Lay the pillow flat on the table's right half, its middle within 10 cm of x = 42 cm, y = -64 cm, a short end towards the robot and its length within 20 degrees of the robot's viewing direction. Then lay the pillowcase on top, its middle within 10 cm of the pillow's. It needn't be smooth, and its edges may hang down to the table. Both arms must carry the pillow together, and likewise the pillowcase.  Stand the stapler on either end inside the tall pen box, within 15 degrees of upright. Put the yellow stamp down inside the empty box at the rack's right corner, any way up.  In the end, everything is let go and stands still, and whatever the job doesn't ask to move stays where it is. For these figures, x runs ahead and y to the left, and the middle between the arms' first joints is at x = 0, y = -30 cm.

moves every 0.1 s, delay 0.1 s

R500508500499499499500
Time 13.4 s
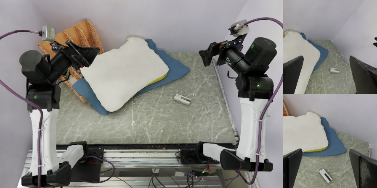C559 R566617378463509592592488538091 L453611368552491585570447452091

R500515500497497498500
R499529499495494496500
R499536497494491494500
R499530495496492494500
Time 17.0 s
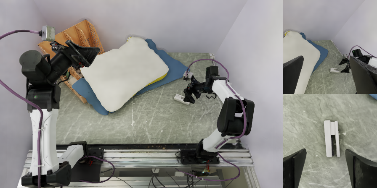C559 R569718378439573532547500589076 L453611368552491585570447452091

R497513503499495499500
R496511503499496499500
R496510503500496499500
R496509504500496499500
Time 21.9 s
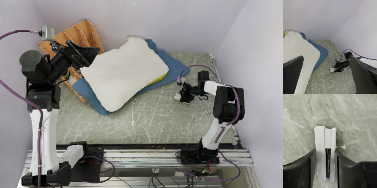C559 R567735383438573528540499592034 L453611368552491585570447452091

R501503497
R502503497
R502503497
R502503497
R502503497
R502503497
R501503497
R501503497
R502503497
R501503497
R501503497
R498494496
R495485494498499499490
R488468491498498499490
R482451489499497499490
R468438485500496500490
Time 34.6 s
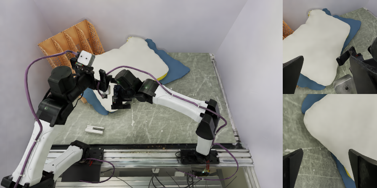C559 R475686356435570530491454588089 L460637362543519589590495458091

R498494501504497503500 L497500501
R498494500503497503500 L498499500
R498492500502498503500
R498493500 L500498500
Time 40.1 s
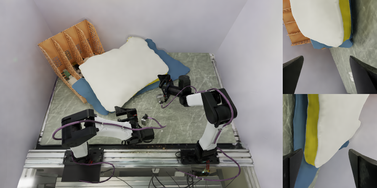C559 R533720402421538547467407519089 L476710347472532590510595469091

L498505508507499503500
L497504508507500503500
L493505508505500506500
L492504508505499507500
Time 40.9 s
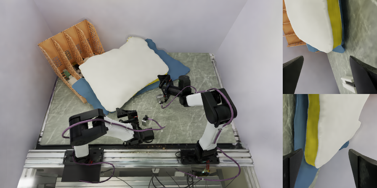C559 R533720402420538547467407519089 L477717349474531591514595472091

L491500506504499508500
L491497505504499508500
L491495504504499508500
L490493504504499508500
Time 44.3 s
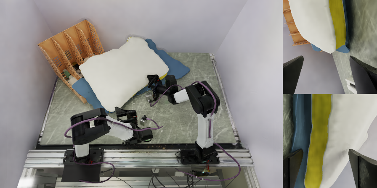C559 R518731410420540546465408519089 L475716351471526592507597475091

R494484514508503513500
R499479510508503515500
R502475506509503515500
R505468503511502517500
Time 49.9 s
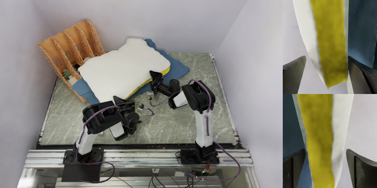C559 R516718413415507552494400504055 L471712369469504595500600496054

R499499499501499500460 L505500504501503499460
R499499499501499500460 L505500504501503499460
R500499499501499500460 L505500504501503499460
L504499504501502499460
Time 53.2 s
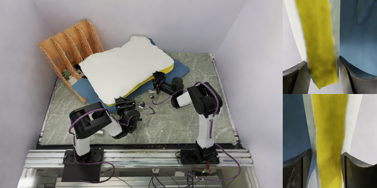C559 R521705410417508555493400504054 L473699369473506596503600494050

R516457467493505494490 L507459481494507496490
R519475459489507495490 L505471481493513500490
R521494456487509496490 L504487485493518502490
R520501457487509497490 L503494489494518503490
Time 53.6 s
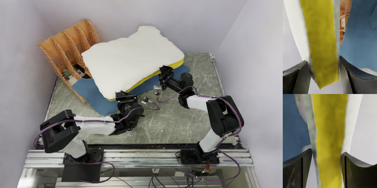C559 R530689401423511562490401505054 L477684365486511598510599490050

R517504462488508498490 L502499492495516503490
R516504461488508498490 L503502494496517503490
R516503461488508499490 L504501496496518503490
R514503464489508499490 L503503497496517503490
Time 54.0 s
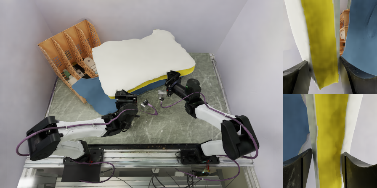C559 R538685390431515570489401510054 L481680365505515599508598485050

R514503463489508500490 L505503501496518503490
R515503463489509500490 L507504504495519502490
R512506468489508500490 L506507504495516502490
R511506467490511501490 L509509510495518503490
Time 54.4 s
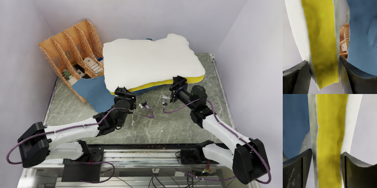C559 R545682379439518577489402515054 L484676366525518595505598480050

R511505466490515502490 L511509517495519503490
R511508464491520503490 L515510528496521504490
R511507464492523504490 L519509534496523505490
R510506476494520503490 L519508526497518504490
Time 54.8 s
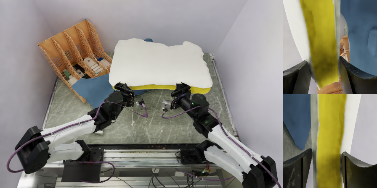C559 R547683368450522584493403521054 L485677374542522588500597476050

R512507483494521503490 L525509526498518504490
R514506487495522502490 L528508526498518503490
R514505487496523502490 L528507528499517503490
R512503488496522502490 L533506530499518503490
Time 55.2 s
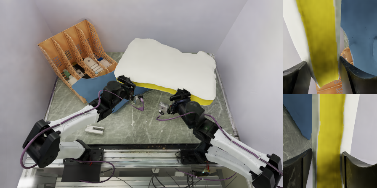C559 R549684363465524591499403525053 L491679384556526579492596473050

R510501490497522502490 L533506529499516502490
R509501492497522501490 L534507532499516502490
R507498494497517500490 L527506523499511501490
R505498495497517500490 L527507522499511500490
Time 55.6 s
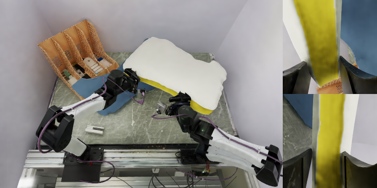C559 R551686361480523595506403525053 L500680395568528568485596475050

R505500496497518500490 L528509523498510500490
R504504496497521499490 L531513530498511501490
R504505496497517498490 L525513522497508501490
R504508496497518498490 L525516520497507502490
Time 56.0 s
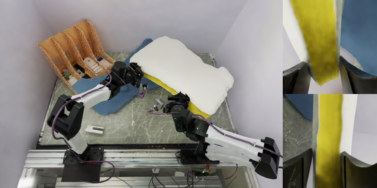C559 R550686361492524597513404524052 L507681404575528560482596478050

R504511497498519497490 L526518520497507502490
R504512499498522496490 L531520525498508502490
R505516500498523494490 L534524527498508502490
R506518500498524493490 L536526524498509502490
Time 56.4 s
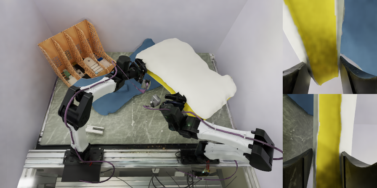C559 R548689362504525597520405524051 L514685412580529553478596480050

R508517499498524493490 L536523522498509502490
R511516500499525492490 L539522520499509501490
R515515500499525490490 L541520518499509501490
R520514500500525488490 L542518516499509500490
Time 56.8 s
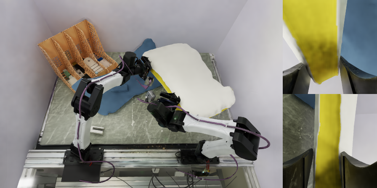C559 R544695365518529594529407523049 L523692422584531545474595482050

R523513501500526487490 L545516515499509500490
R526513500500526485490 L548514513500509500490
R527510499500525483490 L548511513501509500490
R528514497500523481490 L546513511501508499490
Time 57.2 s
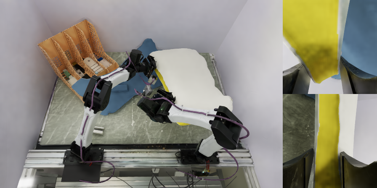C559 R543702370535533588539410519047 L533700429588532536471595485050

R529516496499521480490 L544516508500508499490
R529522494499515478490 L535522505500505498490
R528524492499510477490 L527525502500502497490
R527514489498506476490 L518514499
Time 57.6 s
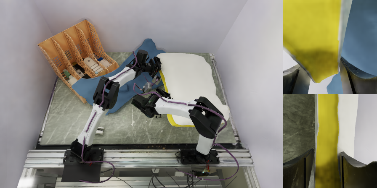C559 R544712372547535581544411512046 L541711433590533528469594488050

R526511490498504475490 L515510499500499497490
R526510490499503475490 L514509499500498496490
R526509490498502475490 L513508499500498496490
R526509490498502475490 L513507499500498496490
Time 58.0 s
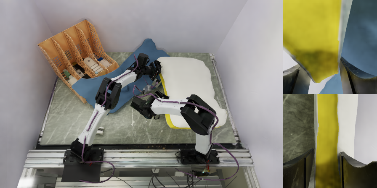C559 R544719372549535580544411512046 L542718433591533526469594489050

R527506490498501475490 L512504499500497496490
R527504490498501475490 L512502498500497496490
R527502489498501475490 L511502497500497497490
R526503488497501475490 L510505497498497498490
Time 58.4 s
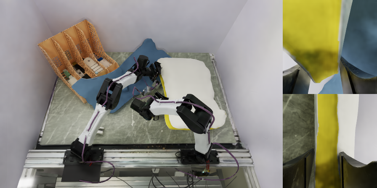C559 R544721373550533580543410509045 L543719433592530527472595491050

R526505487496501476490 L509509496497497499490
R527507487495501476490 L509512495497497499490
R527509487495501477490 L508515495496497500490
R527509487495501477490 L508516495496497500490
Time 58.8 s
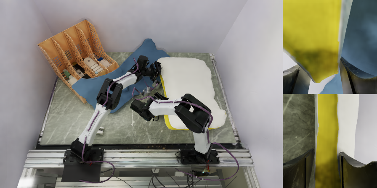C559 R544722374550531581542410508045 L543719434592527527473596493050

R527508486494501477490 L507516494495497501490
R527507486493502477490 L507516494495497502490
R526506485493502478490 L506515493494497502490
R526505485493502478490 L506515493494497502490
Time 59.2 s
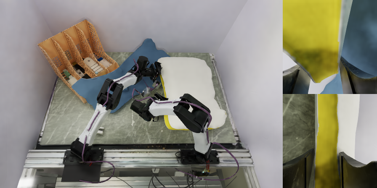C559 R544723374550529581542409507045 L544719434593526527475597494050

R526505485493502478490 L506516493494496503490
R526505485493502478490 L506516493494496503490
R526504485492502479490 L505516493494496503490
R524502485491501481490 L503518493492497503490
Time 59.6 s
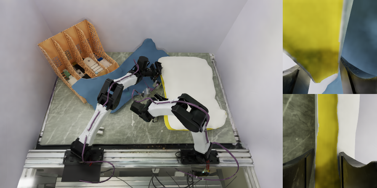C559 R545725374552525582539408504045 L545719434593525528475597496051

R522499485490501483490 L501516494492497503490
R521496486490501484490 L500512495493499502490
R520496487490501484490 L499511496494499502490
R518495489491500485490 L498508497495499502490
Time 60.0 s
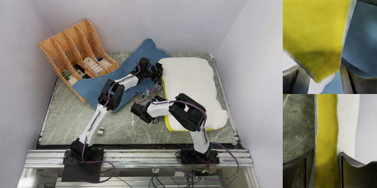C559 R546726373553525581536407505045 L546721433592527529474596492051

R516494490491500486490 L497506499496499501490
R514492491492500486490 L497503500
R512491493492499487490 L497500502
R511491494493499488490 L497498503
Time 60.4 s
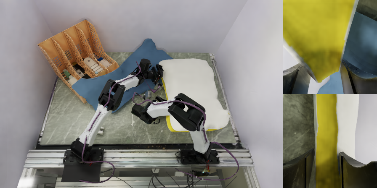C559 R548727371554526580535406506045 L546724431591530528473595487051

R509490495494499488490 L497495504
R509490496494499489490 L497494504
R509490496495499489490 L497494505503500499490
R508490496495499489490 L498493504504500499490
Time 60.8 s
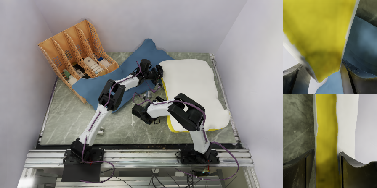C559 R548727371555526580534406507045 L546725431591531527472595485051

R508490496495499489490 L499492504504500499490
R508490497495499490490 L500492503504500499490
R507490497496499490490 L500491504504500499490
R506490498496499490490 L500491504505500499490
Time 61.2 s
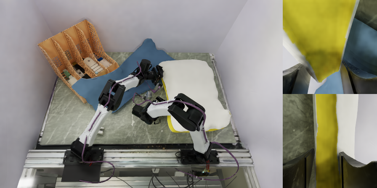C559 R549727370555526579533406508045 L546725430591531527472595484051

R506491498496499491490 L499491504505500499490
R504492499497499492490 L499491505505500499490
R504493499498499493490 L499491505506500500490
R503493500498499494490 L499491506506500500490
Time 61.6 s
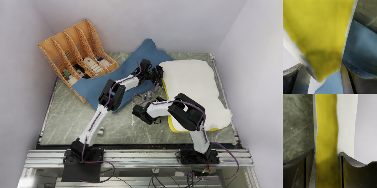C559 R550727370556526579531405510045 L547725430591531526472595484051

R503494500498499494490 L498492506506500500490
R503494500498499495490 L498492506505500500490
R503495500499499495490 L499492505505500500490
R502496499499499496490 L499492505505500500490
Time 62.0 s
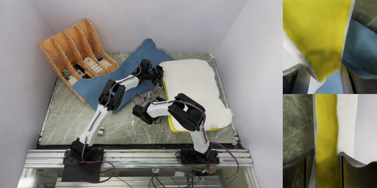C559 R550726370556526579529405511046 L547725430591531526472595484051

R502496499499499497490 L499492505505499500490
R502497499499499497490 L499493505504499500490
R502497499 L499493505504499500490
R502498499 L499493504503500499490
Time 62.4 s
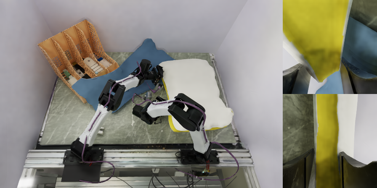C559 R550726370556525579527404511046 L547725430592531526472595485051

R502498499 L499494503
R502499498 L500494503
R502499498 L500495502
R502499497 L500496502
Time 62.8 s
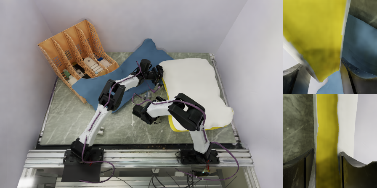C559 R550725370556524579526404511046 L547724430592530526473595487051

R502500497 L500497502
R502501498 L499498502
R501501498 L499498502
R501502498 L499499503
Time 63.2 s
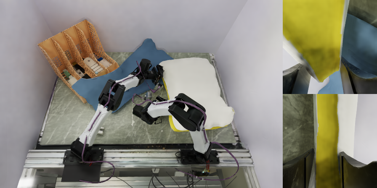C559 R551725370556524580525404511046 L547724430592530525473595487051

R500502498 L499499503
R500502498 L499499503
R501502498 L499500502
R501502499 L499500502
R501502499 L499500502
R501502498 L499500502501499500523
R500502498 L499500502501499500523
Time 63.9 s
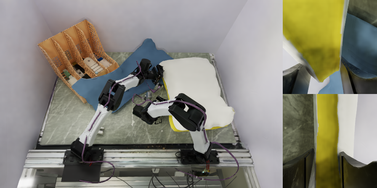C559 R551725370556524580525404511046 L547724430592529525473595487051

R501502499 L499500502501499500522
R496502502503501506490 L503502495497501499500
R491503506507501510490 L508511486491503500500
R491503505507501510490 L510520480488504502500
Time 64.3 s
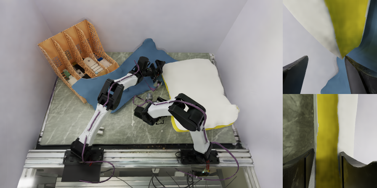C559 R554724368558525578517403518046 L544718436591525534474597498073

R491503505507501510490 L508521481487504502500
R492503505507501509490 L496514480488504502500
R492502505506501508490 L484506479490503501500
R493500505506501506490 L470496479493502501500
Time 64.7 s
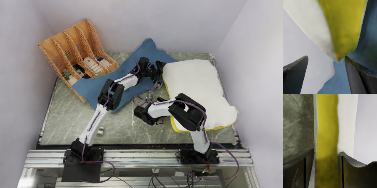C559 R553726368557526578522404516046 L544722432591529530473596491073

R495497505505500504490 L462484482497502500500
R496496505504500502490 L464479492
R497495504504500500490 L465463491499498495500
R498495503503499499490 L470453485496496492500
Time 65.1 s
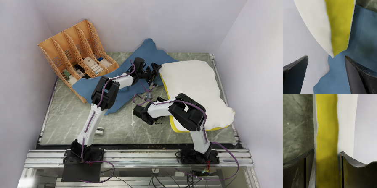C559 R551726369556527578527405514046 L534715428591530529473595486073

R499495502503499498490 L471453474489494489500
R502496501502500497490 L471450473486493486500
R502496501501500497490 L467460476483491483507
R502496501501500497490 L463476480480489483507
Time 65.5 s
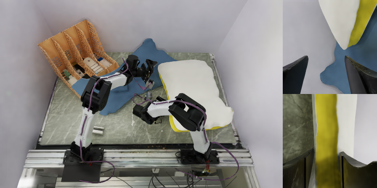C559 R551726369556527578528405513046 L526698419592523532484596476075

R501497501501499497490 L460491481477488482510
R501497501501499497490 L460496480476488482505
R501497501502499498490 L460494479476488481508
R501497501 L460488479478487481505
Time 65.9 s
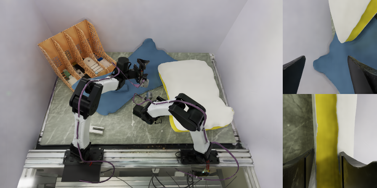C559 R551726369556527578527405514046 L514695412591517538502589454085

R501497501 L459485480479487480507
R501497501 L459488480479487480500
R501498501 L459493481478486481500
R501498501 L458498481477486481500
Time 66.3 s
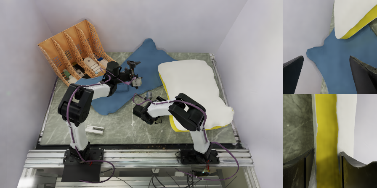C559 R551726369556527578527405513046 L503689405589509546523577440091

R501498501 L458500481476486481500
R501497501 L458500482477485481500
R501497500 L458502482476485481500
R502497500 L458504482476485482500
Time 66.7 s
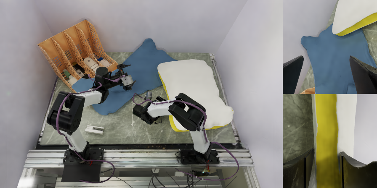C559 R550726370556527578527405513046 L491686397584504554542557430091

R502497500 L457506481476485482500
R502497500 L457508481476485482500
R501497501 L458512480475485481500
R500496501 L458515480474485481500
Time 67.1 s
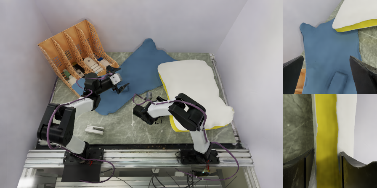C559 R551726369556527578527405514046 L480684391578503562557538427091

R500496501 L458519480474486481500
R500496501 L458521480473486482500
R500496501 L459526479472486482500
R501496501 L461530478471487482500
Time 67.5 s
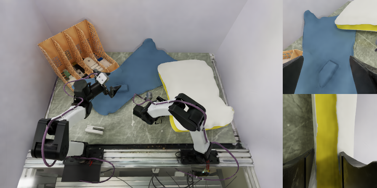C559 R551726369556527578527405514046 L467683385569501572571513431091

R500496501 L462532476470488481500
R500496501 L463534475470489481500
R500496501 L464536474469489480500
R500496501 L465537473469490480500
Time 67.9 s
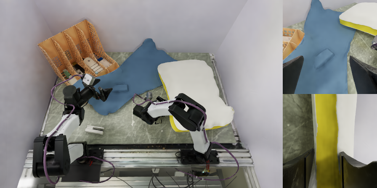C559 R551726369556527578527405514046 L453686378558506581581485443091

R500496501 L466540472469491479500
R500497502 L466541471469491479500
R500497502 L468543469469492478500
R500497502 L469543468469492477500
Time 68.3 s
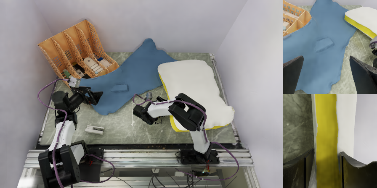C559 R551726369556527578526405514046 L439691371549514586582461459091

R499497502 L472543468470492477500
R499497502 L474543468470493476500
R499497502 L479541471471493476500
R499497502 L482537475473494476500
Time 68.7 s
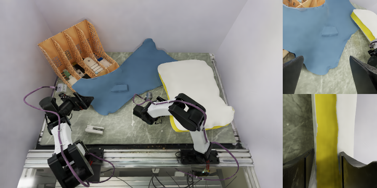C559 R551726369556527578526405514046 L428700363541526587576437482091

R499497502 L487537483481497483500
R499497502 L491536489489501490500
R500497502 L495534492495503495500
R499497502 L498528494498503497500
